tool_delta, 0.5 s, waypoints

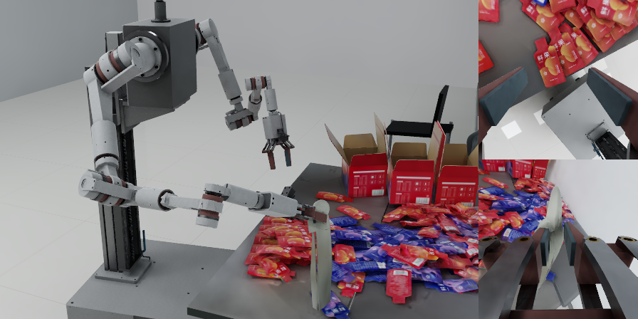R 197 599 1218, 79 43 43, 59 -38 -71, 17. L 153 703 1846, 15 94 -31, -77 -9 -63, 72. Base. Camera 868, 0 34 94, 100 0 0

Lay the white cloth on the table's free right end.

R450458460499506479483 L455497567508504466506 B500500500
